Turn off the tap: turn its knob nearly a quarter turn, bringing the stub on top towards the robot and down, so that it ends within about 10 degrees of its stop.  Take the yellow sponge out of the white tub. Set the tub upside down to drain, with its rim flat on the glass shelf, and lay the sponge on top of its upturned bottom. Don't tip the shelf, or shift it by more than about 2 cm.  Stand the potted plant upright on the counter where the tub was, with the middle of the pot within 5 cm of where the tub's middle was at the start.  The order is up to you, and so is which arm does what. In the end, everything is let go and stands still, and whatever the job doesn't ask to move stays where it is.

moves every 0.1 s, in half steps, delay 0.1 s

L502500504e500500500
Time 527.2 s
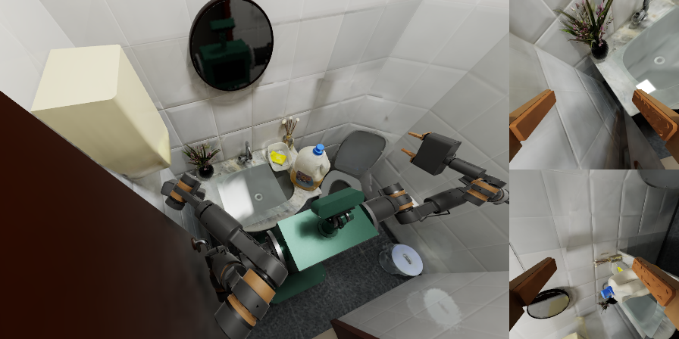C559 R664654381467538587509593463072e747674329 L430678340481580557592535481072e502604253

L507502515502500500500e503500506
L513498531508502501500e505502508
L522496546510504501500e505502510
L529492559514506501500e505502512
L536490569516506501500e507504515
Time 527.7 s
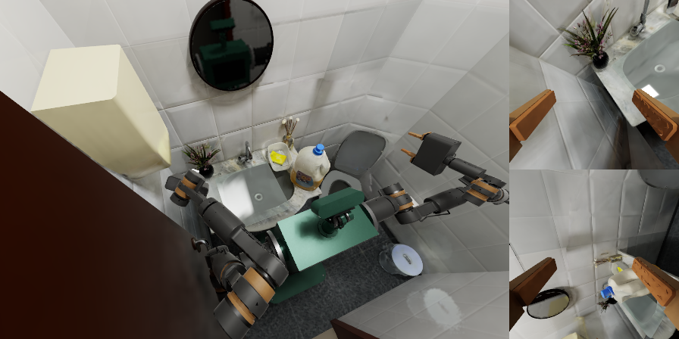C559 R664654381467538587509593463072e747674329 L434675349482575563591537481072e502604254

L543490578518506502500e509504517
L555492585520506500500e508504519
L563494586520506498500e508504519
L569494584520506498500e508506521
L575498581520504496500e508506521
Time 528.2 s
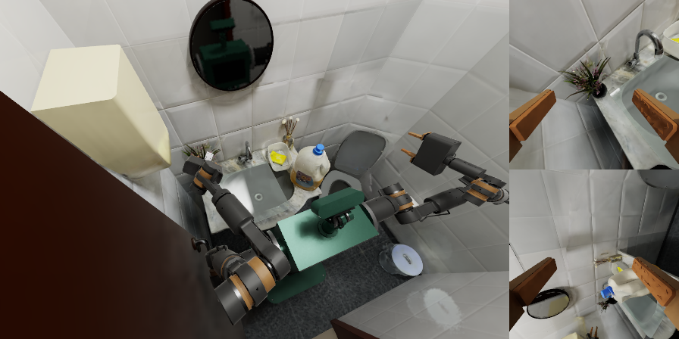C559 R664654381467538587509593463072e747674329 L448670371487561578590541483072e504605257

L582504575521502492500e508506521
L584510570519500490500e506506523
L587516562515498487500e506506523
L588526550511498485500e506506523
L585536538509496485500e506506523
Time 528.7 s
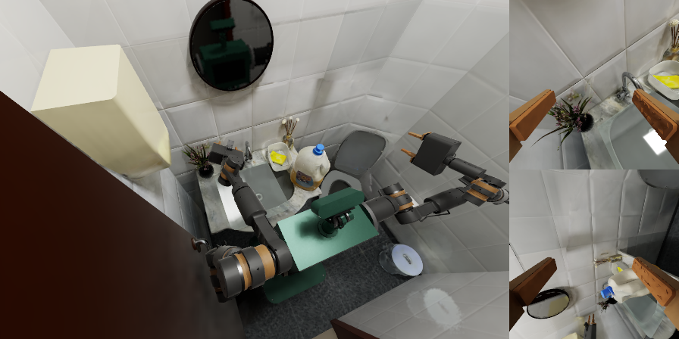C559 R664654381467538587509593463072e747674329 L471670390492546589593536490072e505606262

L582544527506492482500e506506521
L579552517502490482500e504506520
L576560505498490482500e504506520
L571568494494488481500e502506520
L566572486492488481500e502506520
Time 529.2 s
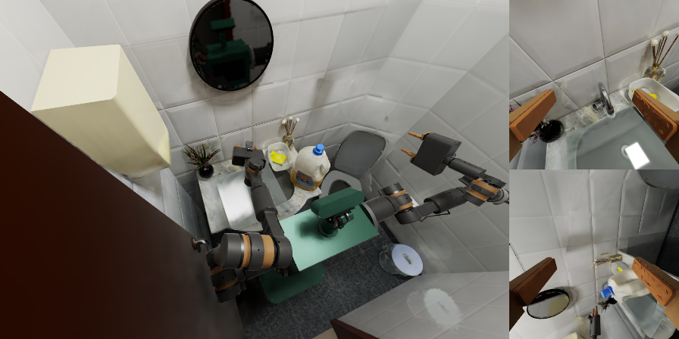C559 R664654381467538587509593463072e747674329 L492680396492543590598520499072e506607266

L564574476487488483500e505506516
L555576467485488487500e503504514
L552576460483486484500e503506514
L548570458483490486500e503504514
L538562461483490488500e501504512
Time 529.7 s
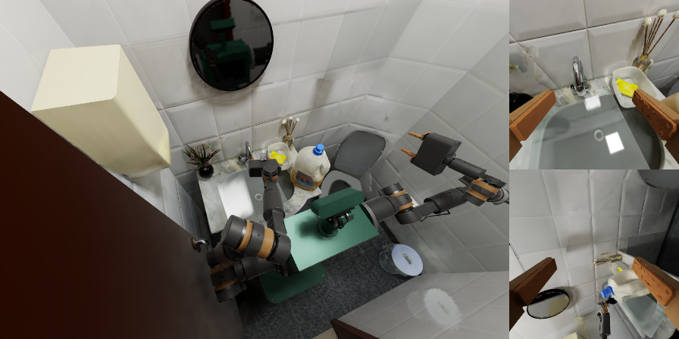C559 R664654381467538587509593463072e747674329 L509697388490554584600505508072e506608270

L531556463485492493500e503504512
L525546466486494495500e501504510
L516534473490496497500e501502508
L505522484494496497500e501502506
L499514494e504502504
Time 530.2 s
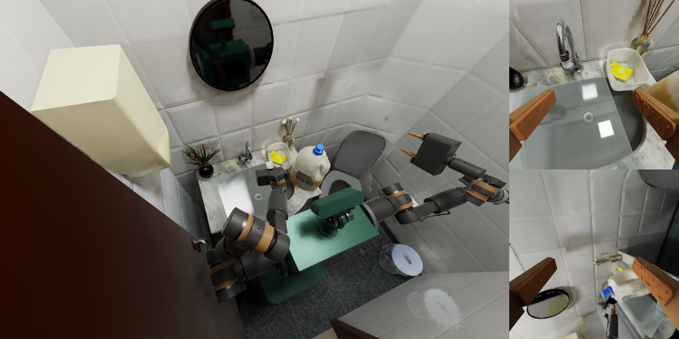C559 R664654381467538587509593463072e747674329 L516707380490563577599500513072e505608272

L496508498
L496508500
L494508499
L494506499
L494508497
L498506498
L498502500
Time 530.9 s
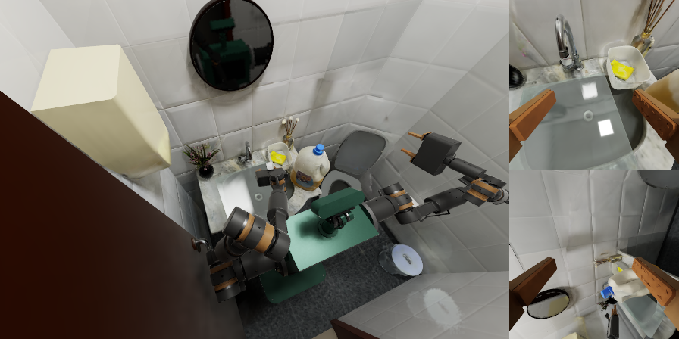C559 R664654381467538587509593463072e747674329 L516709380489564577599500514072e506609272

hold
hold
L503508510
L504512520496500498500
L508524541492498495494
L513536555491496493494
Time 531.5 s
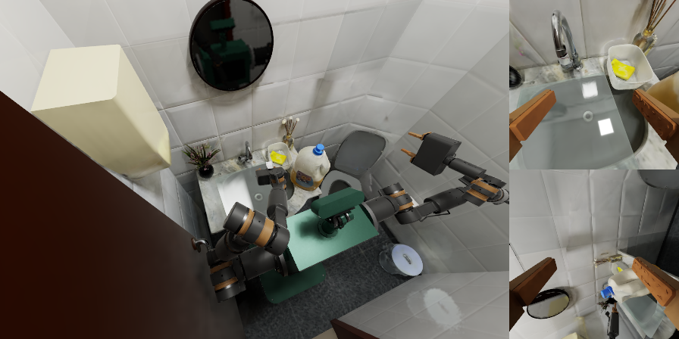C559 R664654381467538587509593463072e747674329 L517711383490565575599499514070e505610277

L516544564489496493492
L518546570489498493494
L516546566489498493493
L513544557489496493495
L510532543492496495500
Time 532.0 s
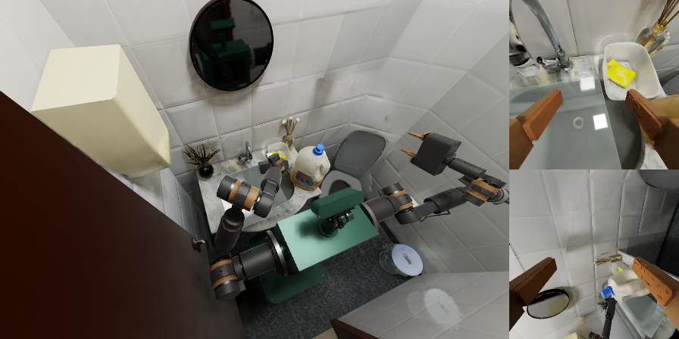C559 R664654381467538587509593463072e747674329 L521720401492572569598495518059e499616299

L509524533494498495500
L506516521
L503512512
L501508510498500500500
L501504510
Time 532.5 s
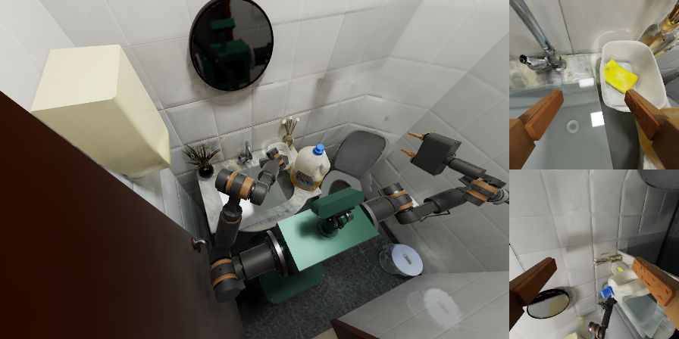C559 R664654381467538587509593463072e747674329 L522725407493575566598493519057e496621309

L503506508498500498500
L503506508
L501506508498498500495
L501506508498498500495
L501506508
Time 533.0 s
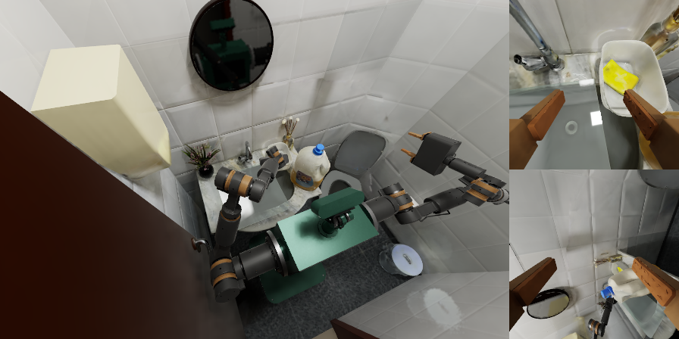C559 R664654381467538587509593463072e747674329 L523726410493576565598492520054e495623312

L501506508498500498500
L503506508
L501506508
L501504508
L501504508498500500500
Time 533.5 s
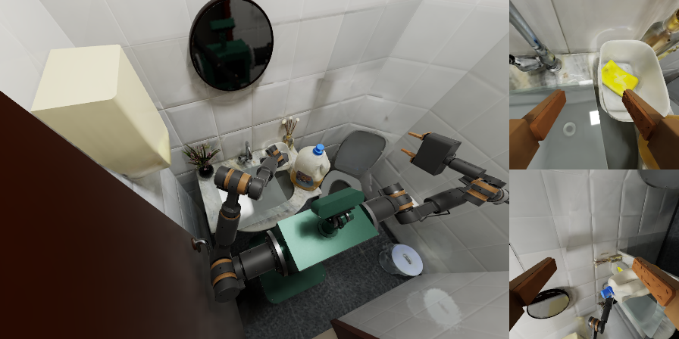C559 R664654381467538587509593463072e747674329 L523728412493576564598491520053e494625314

L501506510
L501506510498500498500
L501506508
L501506508498498500500
L501506508
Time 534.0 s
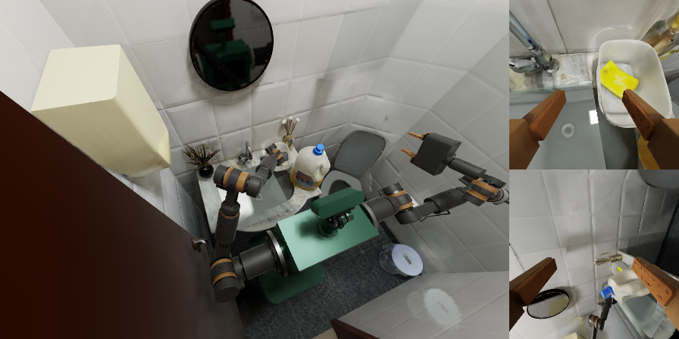C559 R664654381467538587509593463072e747674329 L524729414494577563597491521053e493627317

L503506508498500500500
L503506508
L501506508498500498500
L501506508498500498495
L501506508498500498495
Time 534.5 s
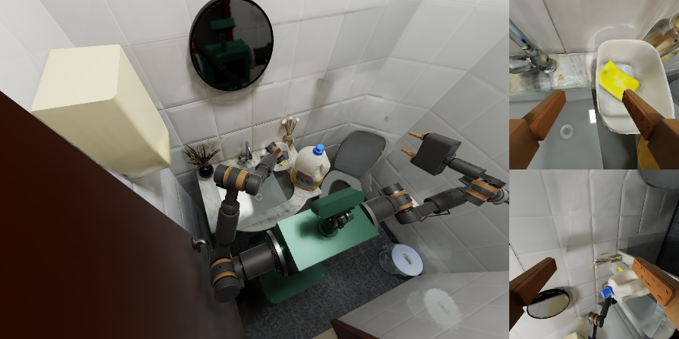C559 R664654381467538587509593463072e747674329 L525730416494578562597491521051e492629320

L501504508
L501504508
L501506508498498500500
L501506508
L503506508
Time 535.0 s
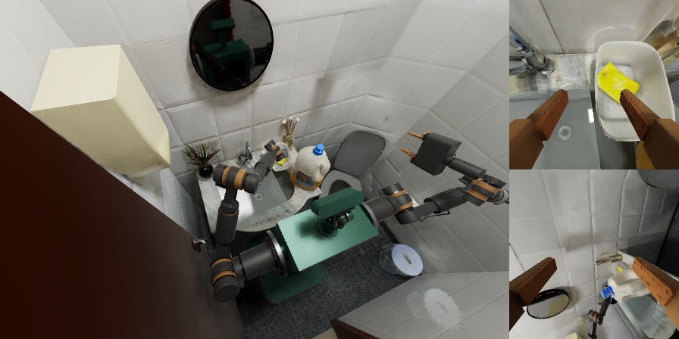C559 R664654381467538587509593463072e747674329 L525731419494579561597490522048e491631322

L503506508
L501506510498500498500
L501506510
L501508508
L501506506498500500500
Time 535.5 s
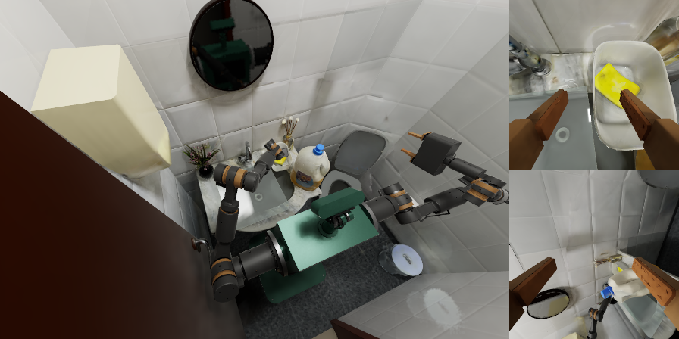C559 R664654381467538587509593463072e747674329 L526733421495580560597490522048e491634324

L501504506
L501504508
L501506510498500500500
L503506508
L502504504
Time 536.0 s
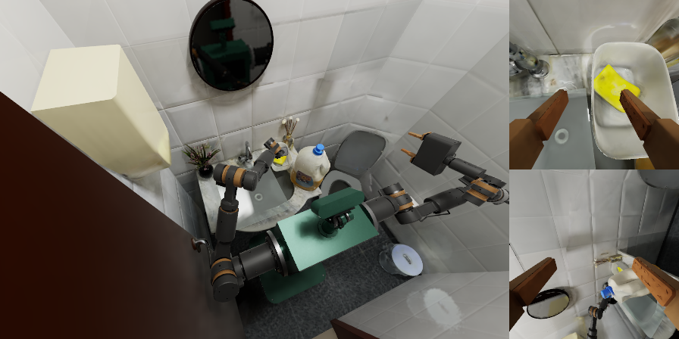C559 R664654381467538587509593463072e747674329 L526734423495580559597490522048e490636326

hold
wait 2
L500504502
L500510502
L500514504500498498494
L499516506500498498494
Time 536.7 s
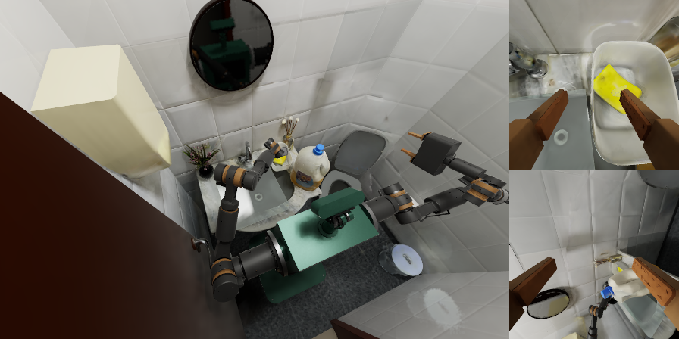C559 R664654381467538587509593463072e747674329 L526735424495581559597489523046e490637327

L499518506498500500495
L499518506
L499518506
L499518506
L499518506
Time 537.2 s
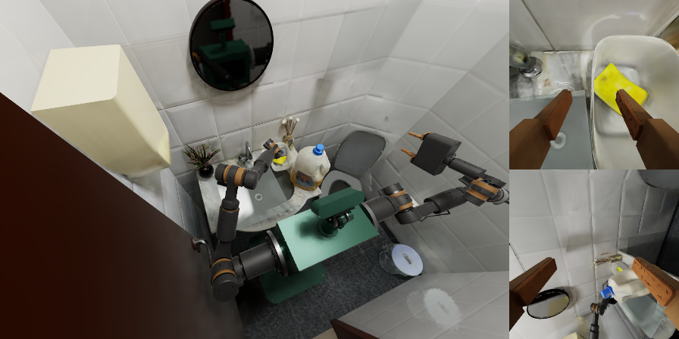C559 R664654381467538587509593463072e747674329 L526740426495581558597489523040e491641330

L499518506
L499518506500500500495
L499516506500500500495
L500516504
L500516504
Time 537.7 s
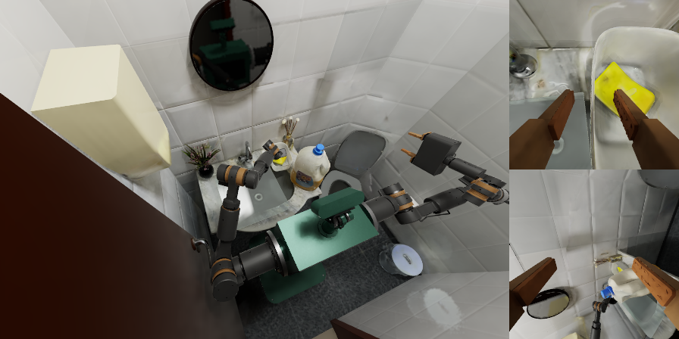C559 R664654381467538587509593463072e747674329 L525744427495581558597489523036e491644331

L499518506
L499516506
L499516506500500500494
L499516506500500500494
L500514504
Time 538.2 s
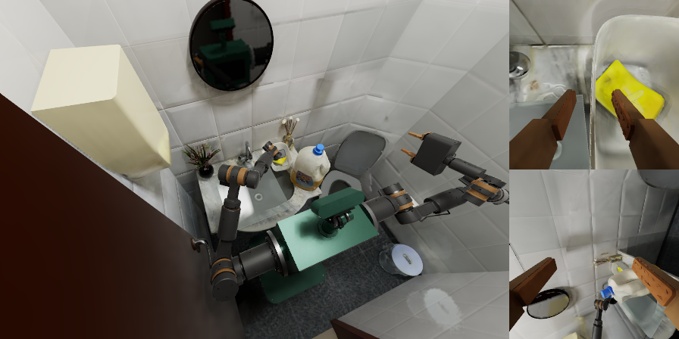C559 R664654381467538587509593463072e747674329 L525748429495581558597489523032e492647333

L500512502
L500506502500500500469
L500502500500500500469
L500500500500500500478
L500500500500500500490
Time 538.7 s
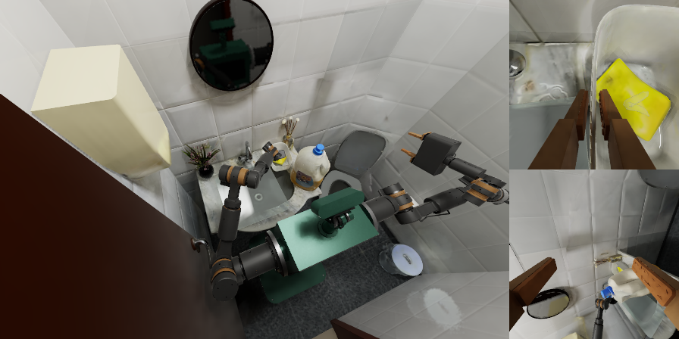C559 R664654381467538587509593463072e747674329 L525750429495581558597489523006e492648334

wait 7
L500492500
L500484500
L495476493500492500498
L489470487500486500498
L482472480502480500498
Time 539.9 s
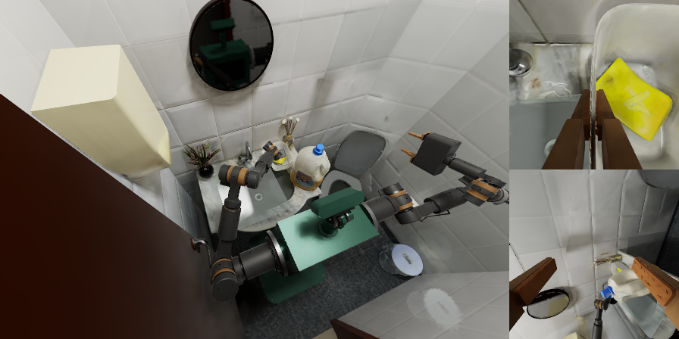C559 R664654381467538587509593463072e747674329 L524747428493581558596489527003e493646332

L478476474500474500498
L473482465500474500498
L470486457502474500498
L467490445500480502498
L469490441500488502498
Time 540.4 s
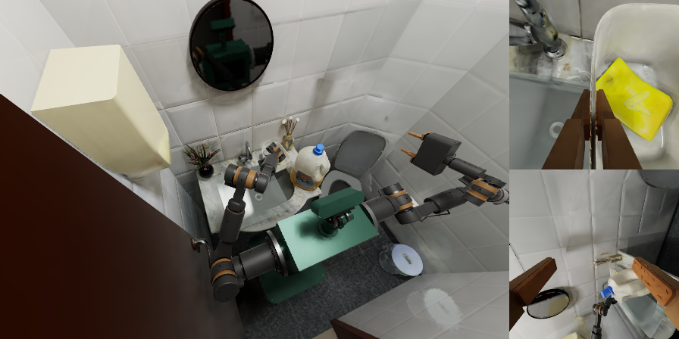C559 R664654381467538587509593463072e747674329 L518743418481582554587489548003e499638325

L472492433502500500498
L474490427502510500498
L481492424500520502498
L488492429500526500498
L493494447500520500498
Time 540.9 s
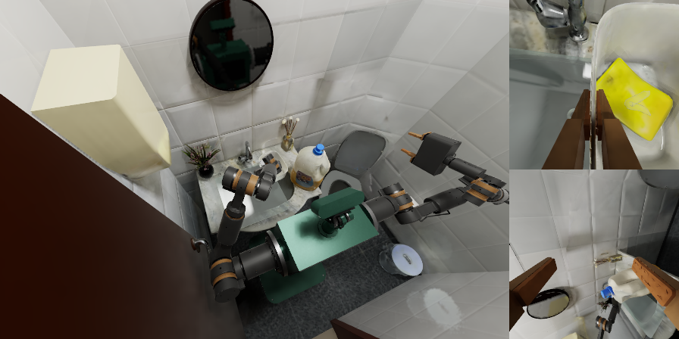C559 R664654381467538587509593463072e747674329 L512743399485581556590489541003e500627314

L497494468500514500498
L499498486500506500498
hold
hold
hold
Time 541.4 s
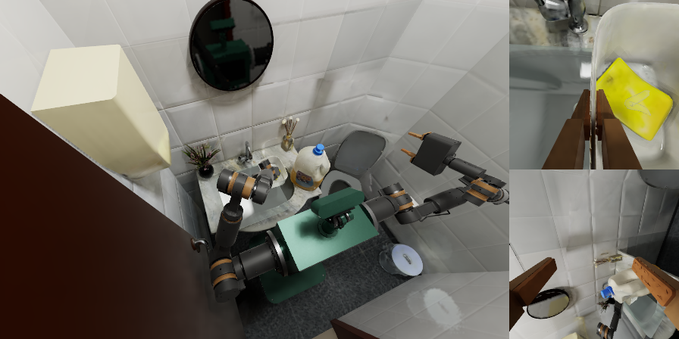C559 R664654381467538587509593463072e747674329 L511742393489582557594489534003e497622310

hold
L500500502502502500498e500500500
L497496506502506502498e496498500
L495492512504510502498e490496501
L494488518506516503498e482496504
L494488522508522503498e475496506
L494488522508524503498e471496508
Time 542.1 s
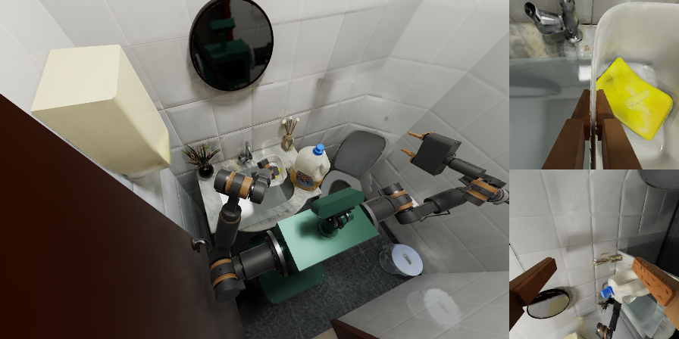C559 R664654381467538587509593463072e747674329 L511740397493579561597490523003e495621310

L496488520508528503498e465494507
L496488518508532503498e461494507
L497490512506536503498e459494506
L498494504504538504498e455496508
L498498496504538502498e455498508
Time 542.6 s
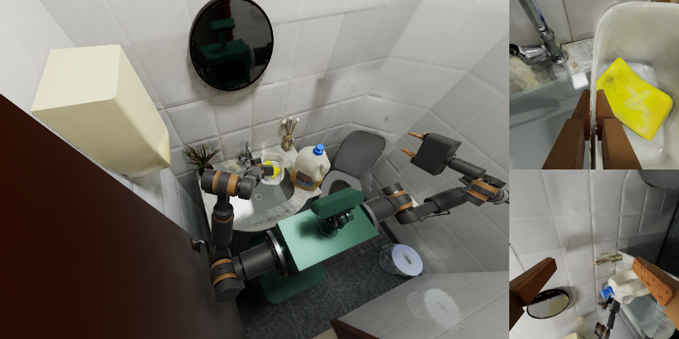C559 R664654381467538587509593463072e747674329 L510736401510575566599493493003e485620312

L501502488502540502498e457498506
L498508478500540504498e455500508
L499512468498542502498e449502508
L496516459494540501498e451502508
L492518455492538501498e453504506
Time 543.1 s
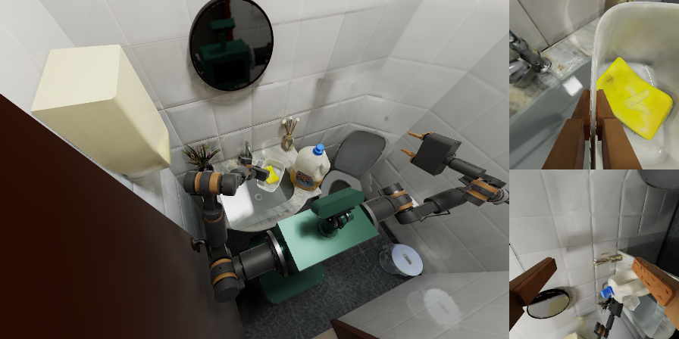C559 R664654381467538587509593463072e747674329 L510738396532575558590496456003e473620313

L492520449492536501498e455506506
L489522447492534501498e459506504
L487520447492532501498e463506505
L484518448492528501498e466506503
L486516453492524501498e470506501
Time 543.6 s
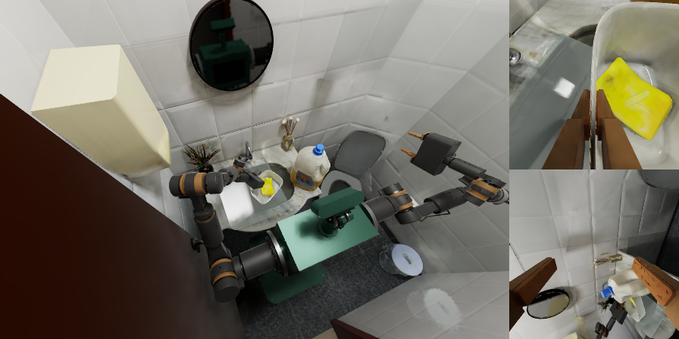C559 R664654381467538587509593463072e747674329 L507743383546579540571494430003e463621315

L487514461492518501498e478506502
L491510471494514499498e484504503
L494506481496508500498e490502501
L497504492e496502500
L500502496
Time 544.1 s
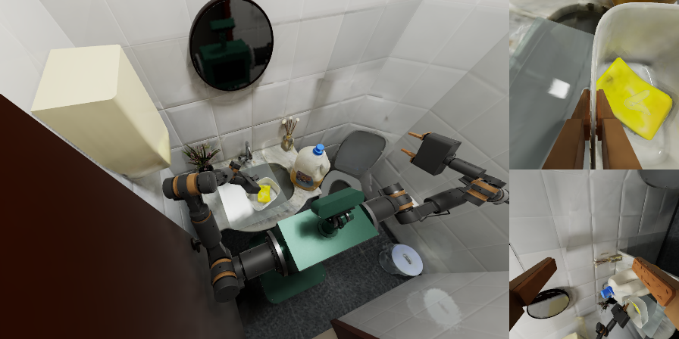C559 R664654381467538587509593463072e747674329 L504746375550581530561491422003e458622315

hold
hold
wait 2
L498506500500504500498
L496510502500506500498
L496514502498506500498
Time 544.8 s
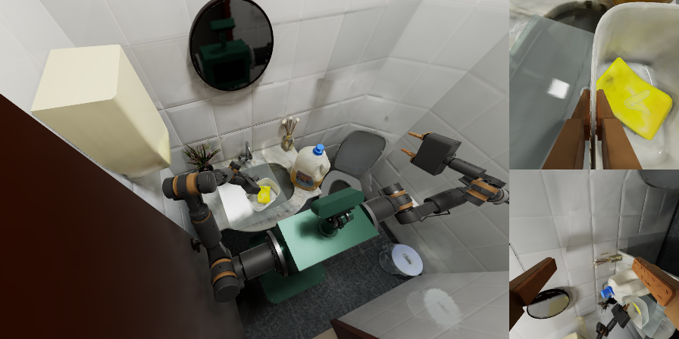C559 R664654381467538587509593463072e747674329 L504746375551581529560491421003e458622316

L496516502498506500498
L498514500
L500508500
hold
hold
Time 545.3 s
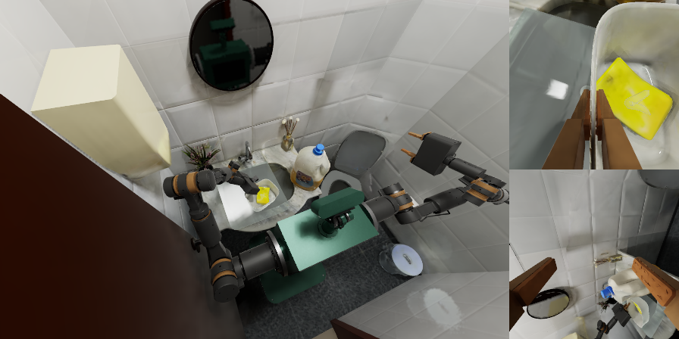C559 R664654381467538587509593463072e747674329 L504749375552581526557490419003e456625318

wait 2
L500500500500500500514
hold
L500500500500500500496
L500500500500500500490
hold
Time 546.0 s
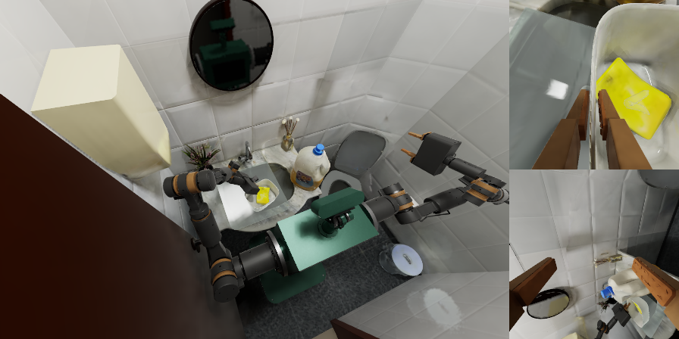C559 R664654381467538587509593463072e747674329 L504749375552581526557490419005e456625318

hold
hold
hold
L498498498500500500516
L498498500500500500516
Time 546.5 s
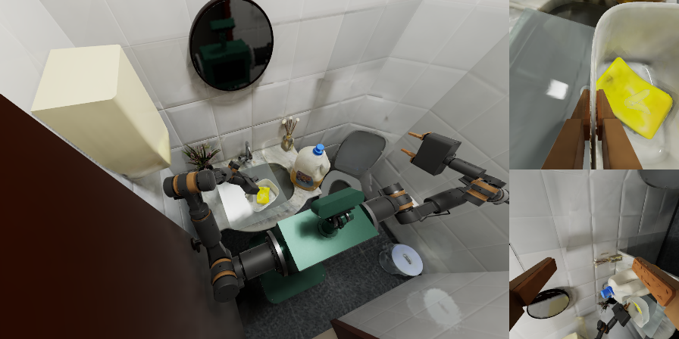C559 R664654381467538587509593463072e747674329 L504749375552581526557490419006e457624318

L498488500500500500519
L496478498500500500511
L492464497
L490456497
L490454497
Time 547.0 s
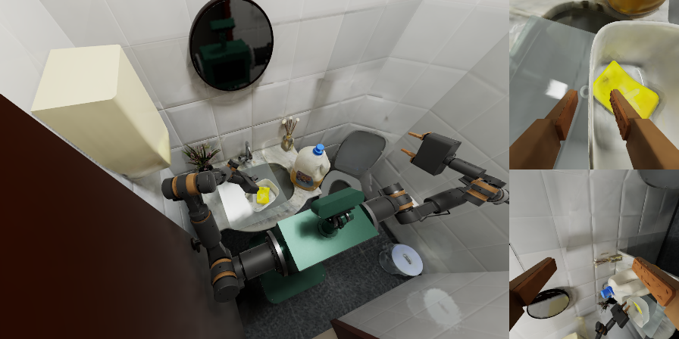C559 R664654381467538587509593463072e747674329 L503744374552581526557489419029e458621315

L490454497
L492466499
L494478499
L498490500
hold
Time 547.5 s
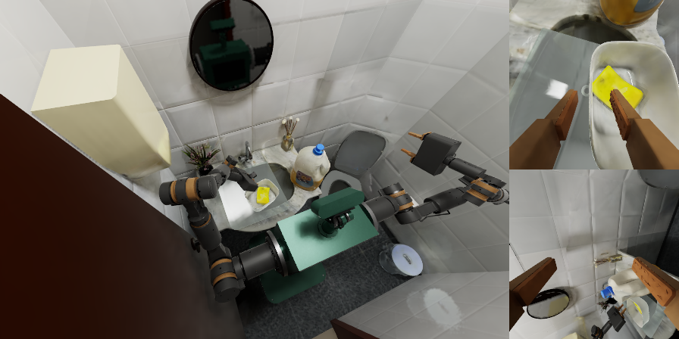C559 R664654381467538587509593463072e747674329 L501736374552581526557490419029e460616308

hold
hold
L497504494e502500500
L486514475494500499500e514500503
L474524454486502499500e527502508
L465528443484500497500e541504514
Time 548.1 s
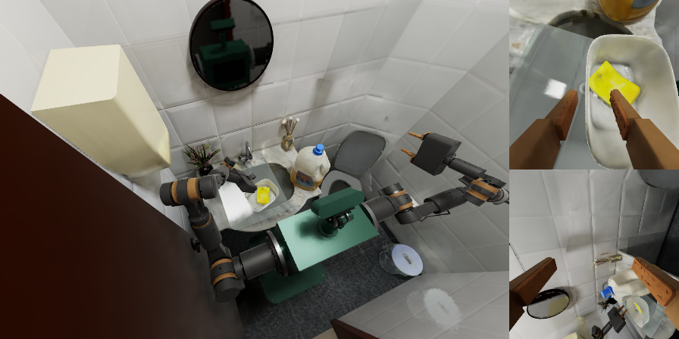C559 R664654381467538587509593463072e747674329 L499737370553582523557486419029e462616309

L461522440489498493500e549504516
L463508447493494491500e553506515
L463492463499490488500e557508515
L466478481509488487500e555512517
L466468499519486490500e551512515
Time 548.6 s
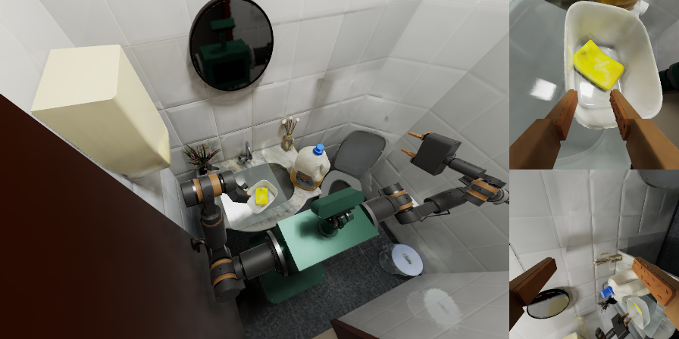C559 R664654381467538587509593463072e747674329 L491739357560577520557476422029e474618313

L467460513525486492500e547510510
L468458521526488496500e538510507
L474464520524492500500e530508505
L485476513514494501500e518504502
L493492505e506502501
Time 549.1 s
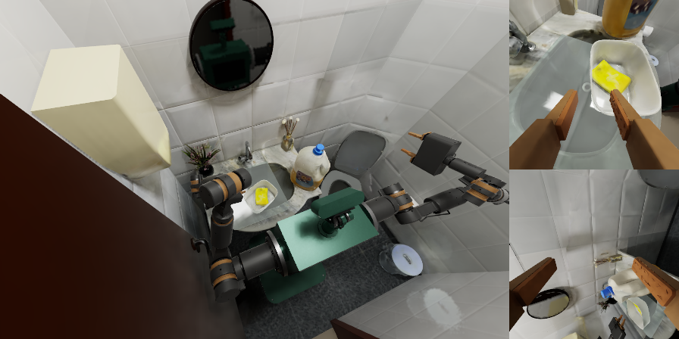C559 R664654381467538587509593463072e747674329 L483729360561568541564489424029e484620315

hold
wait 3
R482500498498496496500
R464500495495492493500
R430500492489486485500
R403498489488480479500
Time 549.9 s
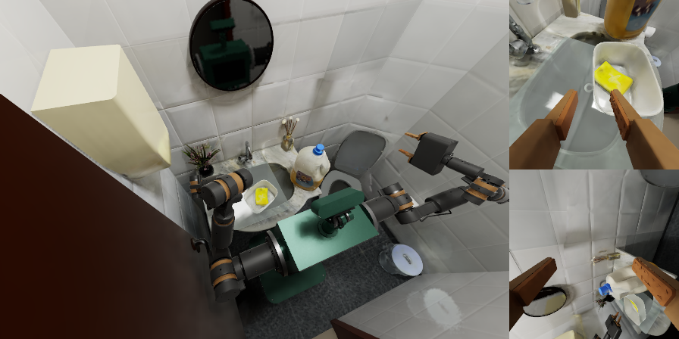C559 R658654380465541584514591461072e745667328 L483728360561567542564490424029e485620315

R385498486486476475500e449370459
R379498485484476475500e433362458
R383496488484478475500
R377500487484474475500
R377500485484474475500e394376501
